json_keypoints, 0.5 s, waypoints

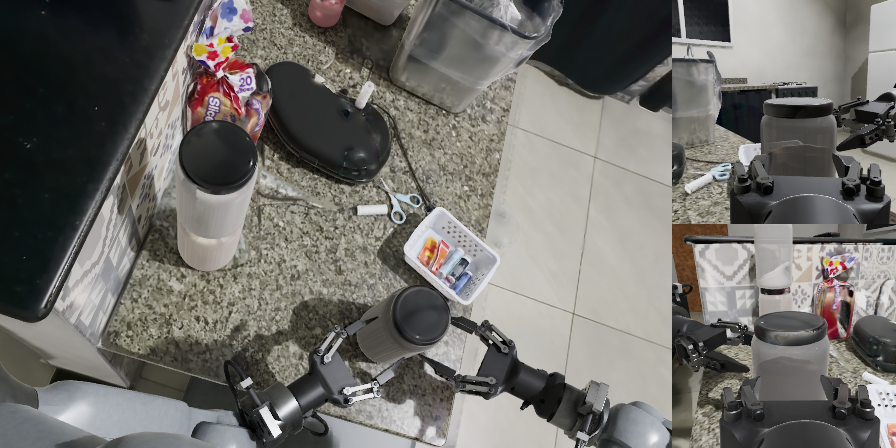R 310 -52 129, 21 93 -28, 97 -22 0, 70. L 282 18 128, 76 -64 -8, -64 -76 -1, 70. Camera 64 252 985, 39 -12 -91, 27 -93 24
{"right": {"points": [284.2, -163.8, 163.2, 266.2, -41.7, 128.9, 353.7, -61.7, 129.3]}, "left": {"points": [190.5, 95.3, 137.0, 253.1, -16.2, 127.5, 311.1, 52.6, 127.9]}}

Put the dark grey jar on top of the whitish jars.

{"right": {"points": [279.5, -139.7, 217.7, 257.2, -18.4, 183.4, 344.6, -35.0, 183.2]}, "left": {"points": [195.3, 99.9, 192.9, 256.0, -12.4, 182.0, 314.7, 55.0, 181.8]}}
